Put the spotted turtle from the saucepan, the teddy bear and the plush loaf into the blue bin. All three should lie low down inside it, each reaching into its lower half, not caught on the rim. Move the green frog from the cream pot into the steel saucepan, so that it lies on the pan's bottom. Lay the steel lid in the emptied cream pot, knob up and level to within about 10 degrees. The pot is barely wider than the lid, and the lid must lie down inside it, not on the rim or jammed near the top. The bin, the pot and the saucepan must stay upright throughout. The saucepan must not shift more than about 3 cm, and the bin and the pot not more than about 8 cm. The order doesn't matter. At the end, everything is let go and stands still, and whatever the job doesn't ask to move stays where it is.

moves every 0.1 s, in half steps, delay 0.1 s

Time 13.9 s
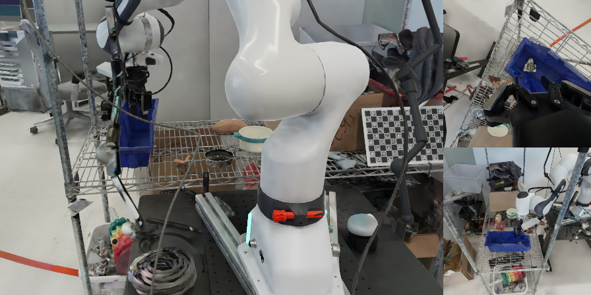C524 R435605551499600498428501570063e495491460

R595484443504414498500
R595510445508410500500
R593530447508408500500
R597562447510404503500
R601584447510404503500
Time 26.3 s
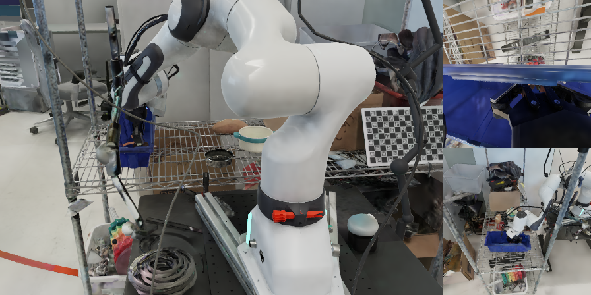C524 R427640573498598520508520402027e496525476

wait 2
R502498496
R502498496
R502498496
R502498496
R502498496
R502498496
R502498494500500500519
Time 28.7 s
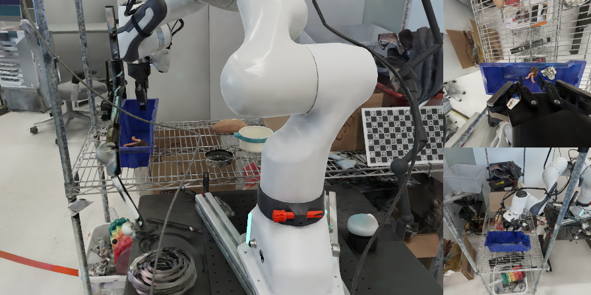C524 R437603579500597525506525403045e504502471

R678496547523506487500
R680504550525504487500
R676516547525504487500
R670526547525504487500
R659538555525506489500
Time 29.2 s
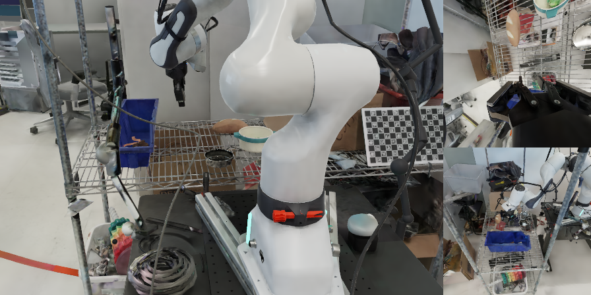C524 R471605593508592538505538408045e513498471

R651546562525508489500
R621564568520506493500
R594582573518506495500
R554590571512504499500
R524590571510502501500
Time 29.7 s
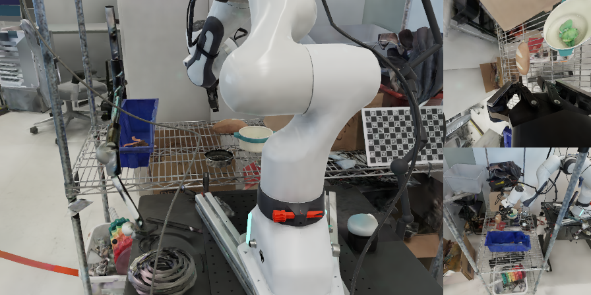C524 R497615603516587547504547412045e517503475

R503574554508500502500
R496556540508498502500
R495534528506498502500
R497516522506498500500
R497506518506498500500
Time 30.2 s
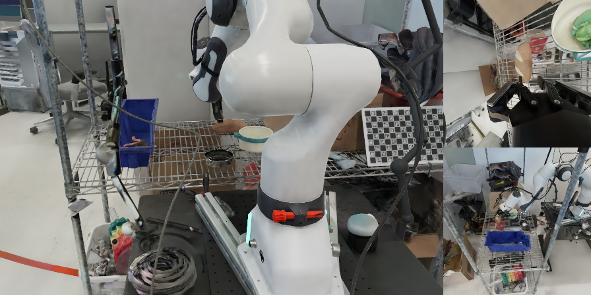C524 R499625608516587547503548412045e518513479

R497504514
R497504512
R495506510
R496508508
R496508504
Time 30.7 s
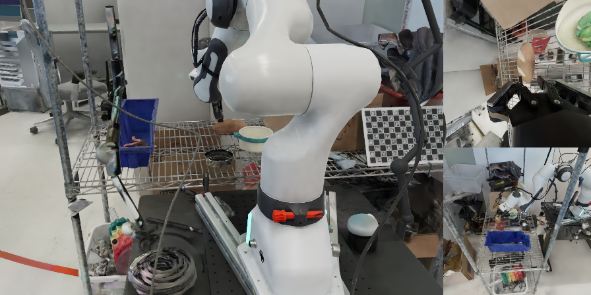C524 R499624610516586549505549413045e518515480

R496504502
hold
hold
hold
hold
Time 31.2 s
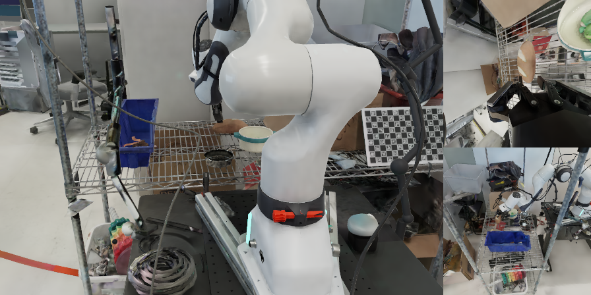C524 R498625610515585550504550413045e518516480

hold
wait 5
R504510508500502500536
R505522520500502500536
R508538532500504500533
R510554543498506500524
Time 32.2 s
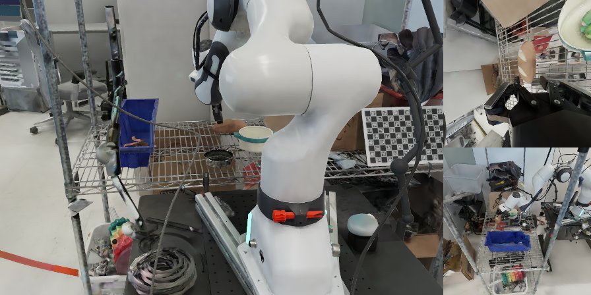C524 R498626611515585550504550414066e518519481

R510562545498504500516
R506564544498504500507
R504556540
R502548536
R501536524
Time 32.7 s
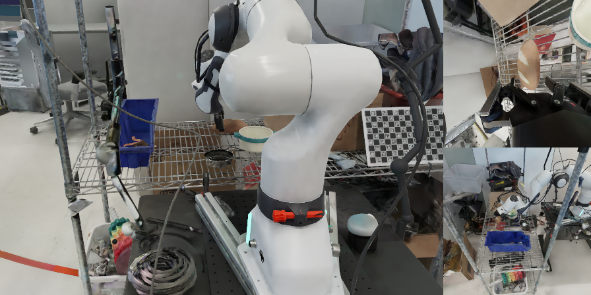C524 R501636617517585550501551414082e519530483

R501528512
R500518506
R498510504
R498506504
R498504502
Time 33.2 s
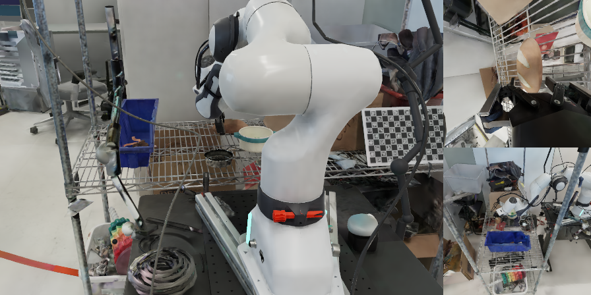C524 R501638618517585551500551414082e519535484

R498506500
R496506500
R498506500
R496504500
R496502500
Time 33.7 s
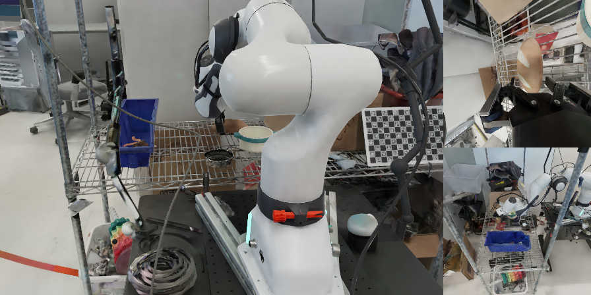C524 R501639618516585549501550413082e519536484

hold
hold
hold
hold
hold
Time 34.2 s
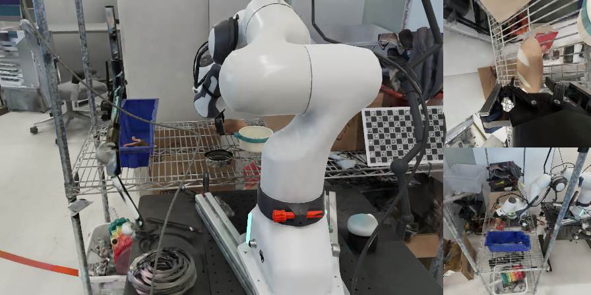C524 R501639619516586549502550413082e519537484

hold
hold
hold
R502500500500500500460
R502498500500500500460
R502498500500500500460
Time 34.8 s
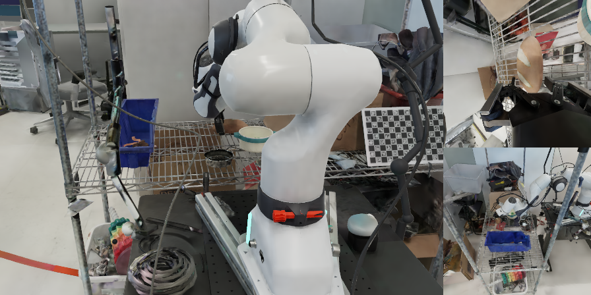C524 R500639618516586549502550413069e519537484

R502498500500500500460
R502498500500500500460
R502500500500500500460
R502500500500500500460
R502500500500500500460
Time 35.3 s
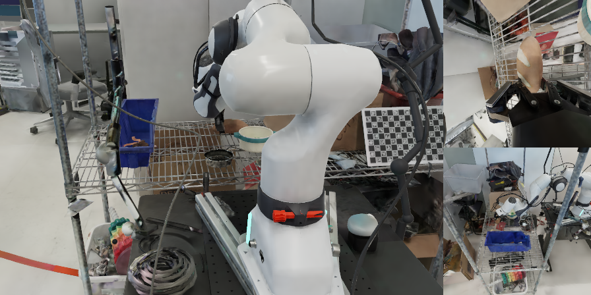C524 R501639619516586549502550413049e519537484

R500484494500500500460
R499470488
R485444477500510506490
R472424466499520512490
R447400447499534520490
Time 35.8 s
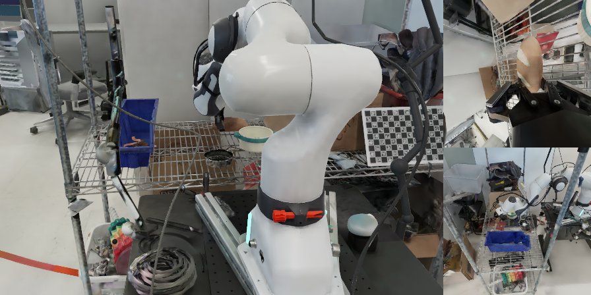C524 R499635619516585550499551414049e518532483

R426386430497542526490
R411380411494552530490
R403378399492558534490
R400380391492562536490
R398384388492562536490
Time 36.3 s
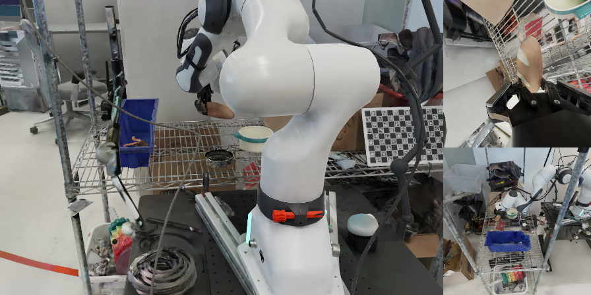C524 R482614611513588546464547419049e512514478

R396394384492564536490
R392402384494564536490
R386416384494568538490
R382426384494570540490
R382442384496570540490
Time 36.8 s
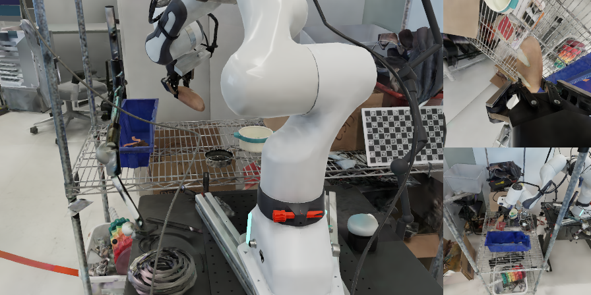C524 R458596595507592539426531440049e504499469

R382456388496570540490
R391472394496566536490
R399484401496562534490
R418500416496558530490
R434512428499554528490
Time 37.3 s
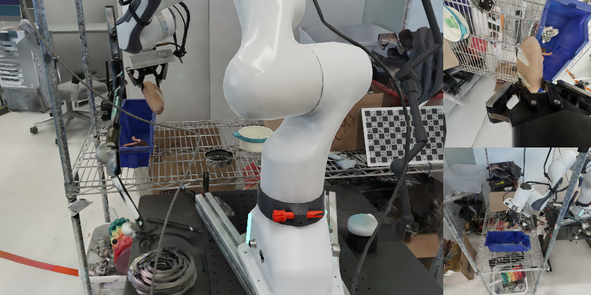C524 R434591579499594535404509473049e497492462

R449532445499540520490
R456548460501530514490
R465572478503518510490
R468594492504510508490
R478604503504506506490
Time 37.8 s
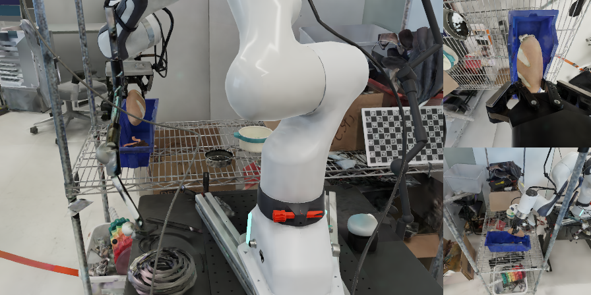C524 R426599571498594534401501490049e492494460

R483604511504504504490
R487586515506504502490
R485568517506502502490
R487548511508502502490
R490534505508502502490
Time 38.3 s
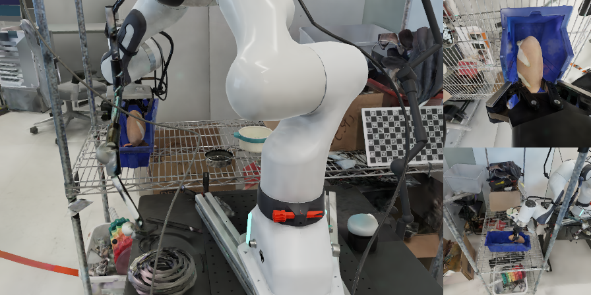C524 R425616570498595532400501491049e489501463

R492518506508502502490
R492508506506502502490
R492502506506502502490
R492500506506502502490
R492500506506502502490
R492500506506502502490
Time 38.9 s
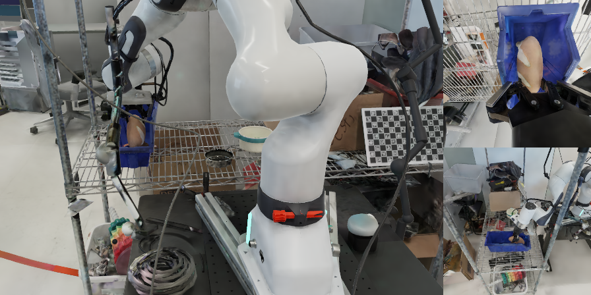C524 R425618570497594533400500491049e488503464

R494502504
R496502504
R500504502
hold
hold
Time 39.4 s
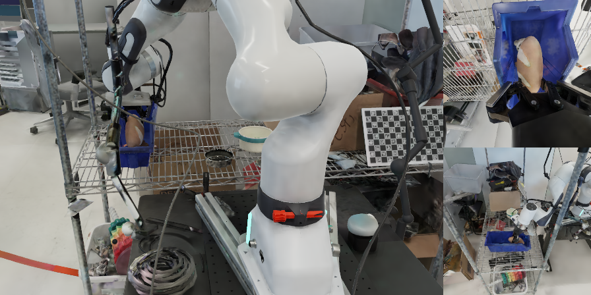C524 R424618571497594535400500492049e488504464

hold
hold
hold
R500496498500500500514
R500496498500500500512
R500494498500500500512
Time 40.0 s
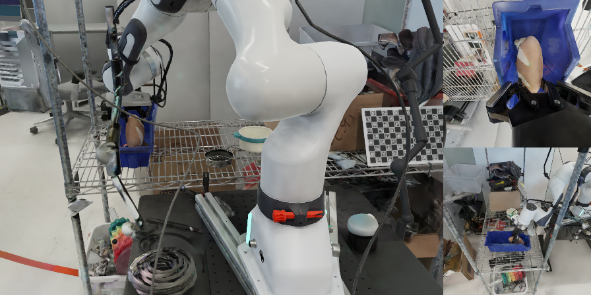C524 R424618571497593536400500492054e488504464

R502494498500500500506
R504480494
R507464490
R515434491
R525410487
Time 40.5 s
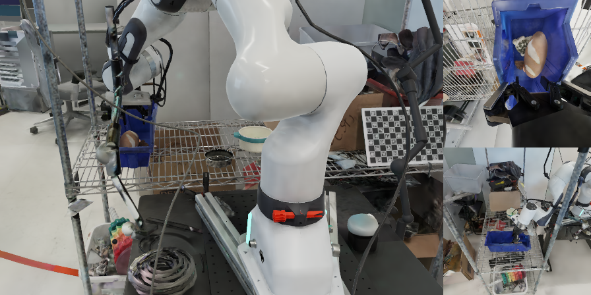C524 R423616572496593537400499492061e489502463

R561412485492514500500
R595426483486528499500
R639454483478542501500
R667476483474552503500
R683492484472560505500
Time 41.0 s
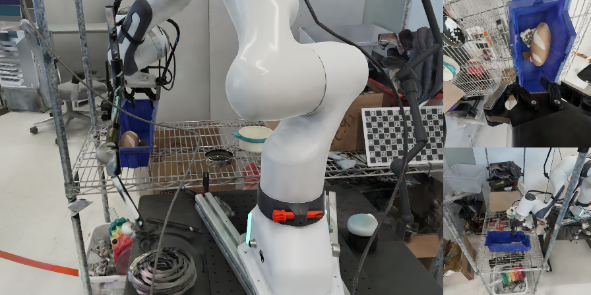C524 R438604575502594534400499508061e494494462

R687500482470564506500
R681504490470566508500
R673508495472566509500
R668514499471564510500
R662520501471564510500
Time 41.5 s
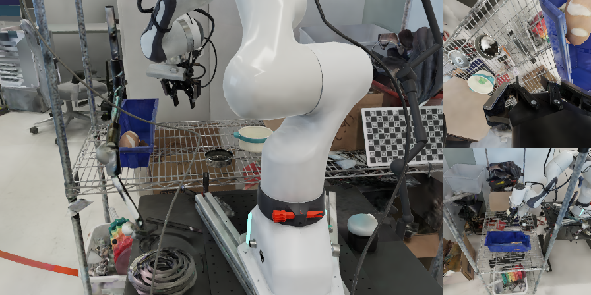C524 R475605579510598519412500548061e504492465

R660526504471564510500
R656536508473564511500
R652546512473564513500
R647556514475564513500
R631558513477558513500
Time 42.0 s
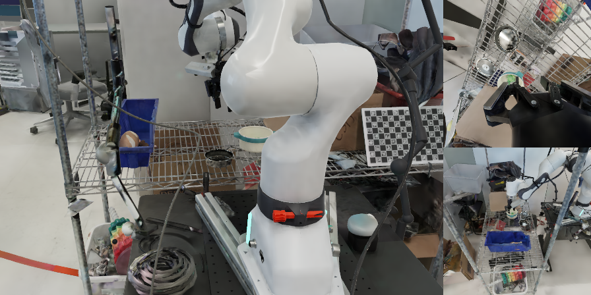C524 R509610580511599502438506578061e514496470

R615558514477554513500
R580562510481542511500
R550566507485530511500
R514560497489518509500
R493552486491510510500
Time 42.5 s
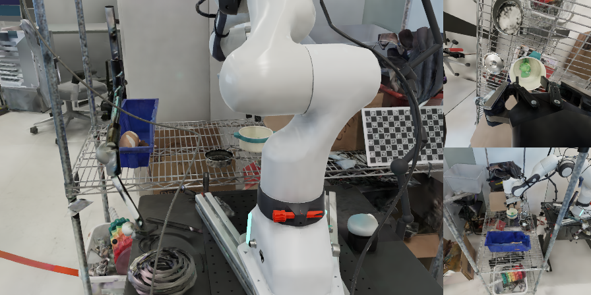C524 R530621582509599492460511591061e521505477

R481530485493506510500
R478514491495504510500
R478504497497502510500
R478500497497502510500
R480500497497502510500
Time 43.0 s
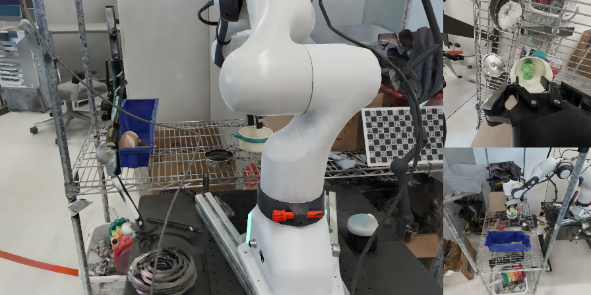C524 R530625581509599490461513591061e522508478

R480500497497502510500
R482500497498500508500
R488500495498498506500
R492502496
R498500496
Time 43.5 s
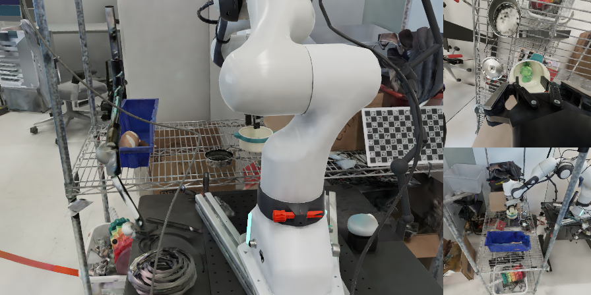C524 R527625581505599490463511592061e522508478

hold
hold
hold
hold
hold
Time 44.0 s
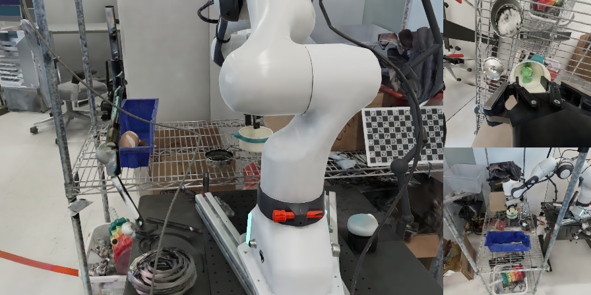C524 R527625580504599489461512591061e522508478

hold
hold
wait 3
R502514500500500500486
R502528500500500500486
R502546502500500500489
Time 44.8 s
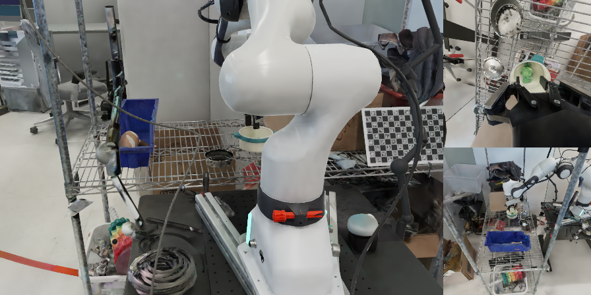C524 R527626580504599488461512591048e522509479

R502560506
R502564506
R502564508
R501556510
R501548512
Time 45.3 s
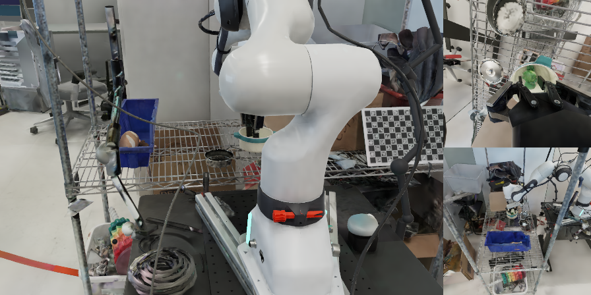C524 R528637578504599486461515591047e522514480

R501534510506500500500
R500526506506500500500
R502524502
R502524502
R502524502
R502524502
R502524502
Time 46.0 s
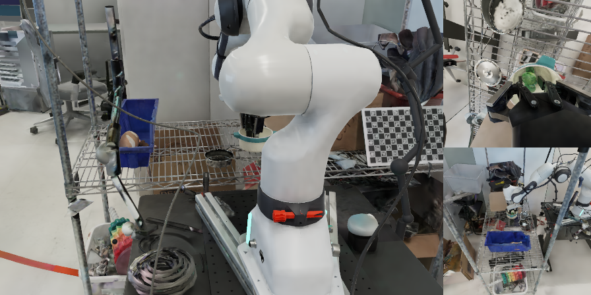C524 R528639579504599487461514591047e522516481

R504524500
R504522498
R504522498
R504522496
R504522496
R504522496
R504522496
R504522496
R506508492502502498506
R511492489502502498506
R510492493
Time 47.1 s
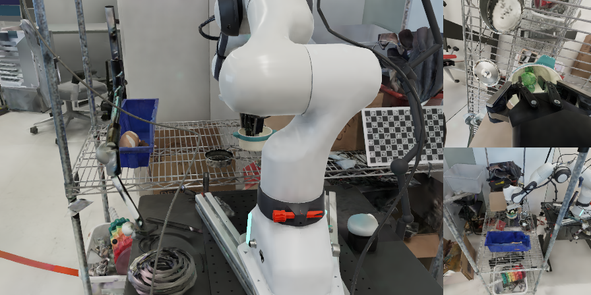C524 R528639579504599487461513591053e522516481

R508492496
R506502498
R506508498
R506514496
R506520494
R506520494
R506520494
R506520494
R506520494
R506520494
R506520494
R506520494
R506520494
R506520494
R506520494
R506520494
R506520494
R506520494
R506508492502500498490
R507496490502500498490
R507504490502500498493
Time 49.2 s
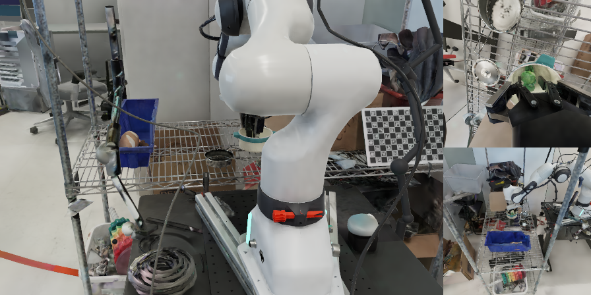C524 R528639580504599489461512591043e523517481

R509512490
R509518488
R509522486
R509522486
R509522486
R509522486
R509522486
R509522486
R509522486
R509522486
R509522486
R509522486
R509522486
R509522486
R509522486
R509522486
R506504494498500504500
R504486502495502510500
R504484502489502523500
R502482504484502535500
R502490506488502529500
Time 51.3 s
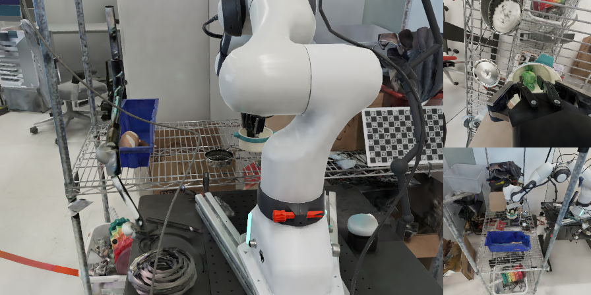C524 R528638579495599484461513591043e526518482

R504500508493502520500
R500512508498500508500
R490518505
R486518499
R490514493
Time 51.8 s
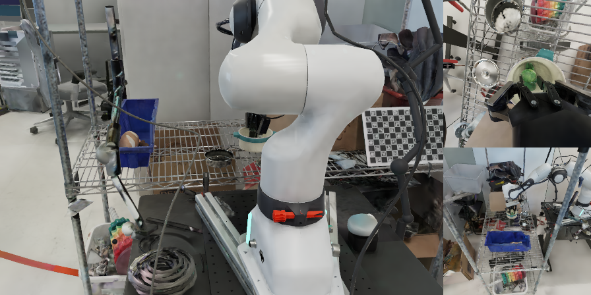C524 R529640579486597482461512591043e531523483

R496506494
hold
R498494500
R498494502
R498494502
R498494502
R498494502
R498494500
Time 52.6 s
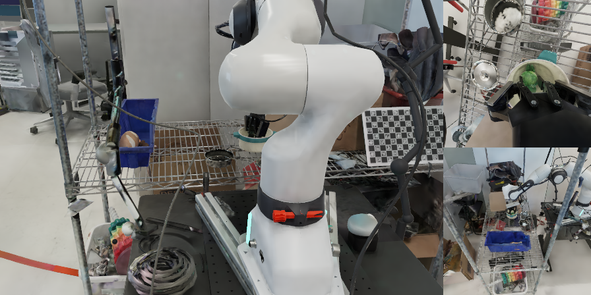C524 R528642579486597481461512591043e531524483

R500494498
R502494496
R504494496
R504496494
R502498494
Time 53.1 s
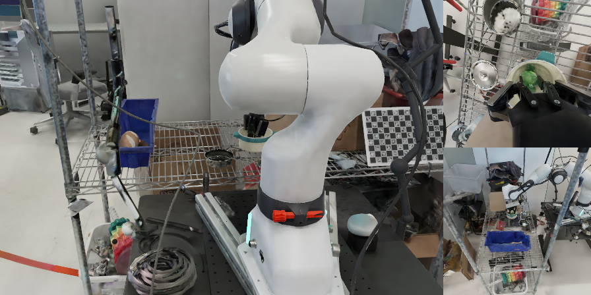C524 R528641579487598482460511591043e530523483

R500500494
hold
hold
hold
hold
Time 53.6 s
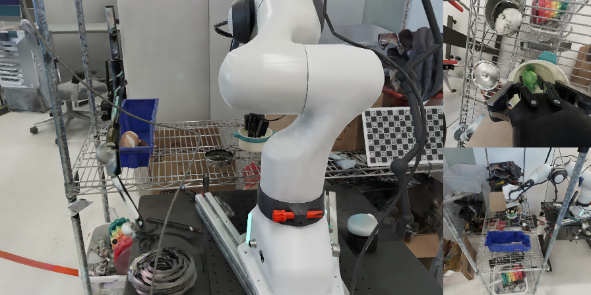C524 R528641578487597482461512591043e530522483

hold
R500500502500500500460
R500498502500500500460
R500498502500500500460
R500500502500500500468
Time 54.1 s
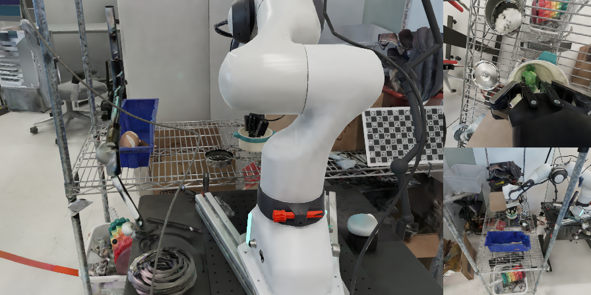C524 R528641579487597482461512591032e530522483

R500500502500500500468
R500500502500500500468
R500486496
R500472492
R501444490
R501422488
R499406484
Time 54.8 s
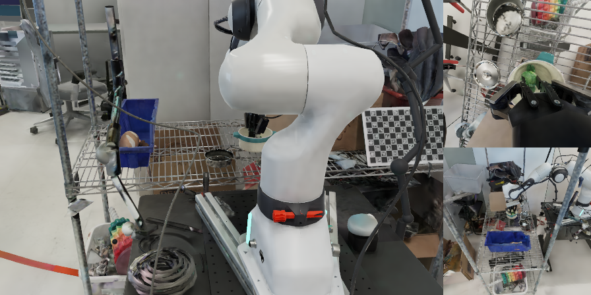C524 R528636579487598483461511591032e530518482

R495398478
R484408461494500502490
R473422450492500502490
R454448431492500500490
R438466419492500500490
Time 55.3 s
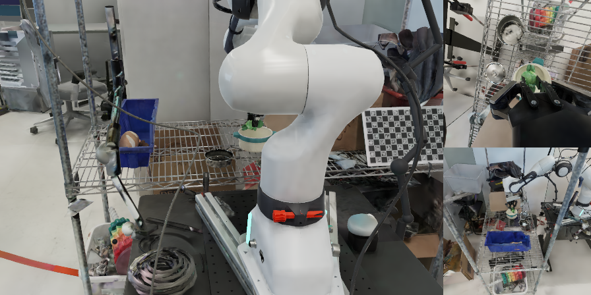C524 R525620577486598484460509591032e528506477

R419490402494502500490
R406508393
R404528391
R406542393
R419550406
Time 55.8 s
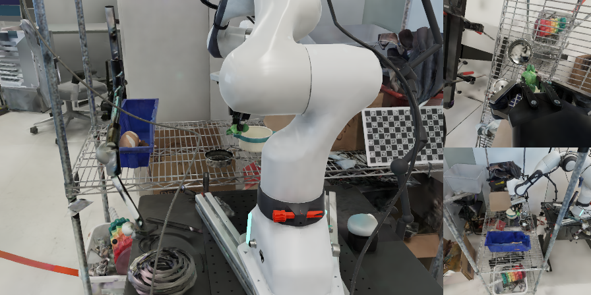C524 R509623561487597481459512590032e523496472

R430552416
R445554435
R455552450
R465548474
R472546493
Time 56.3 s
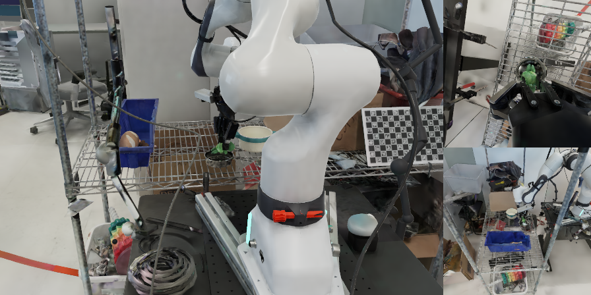C524 R499634548487597481459513590032e518493470

R480540507
R483538515
R485530515
R485522517
R483514519
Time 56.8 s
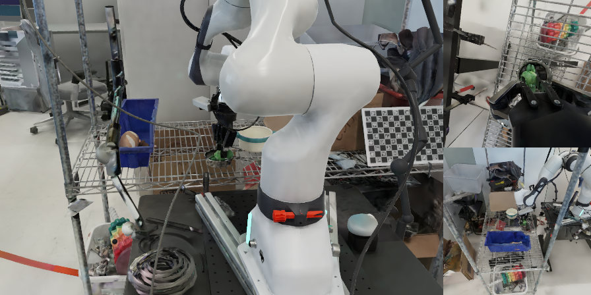C524 R499638547487597481459513590032e517495471

R483510519
R483510519
R483510519
R485510517
R491510514
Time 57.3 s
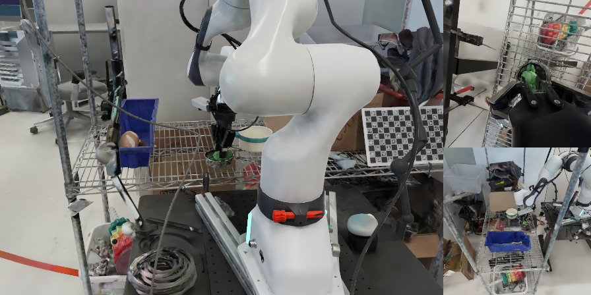C524 R497639548487597481460512591032e517496471

R497508510
R502504506
hold
R504496498
R504496496
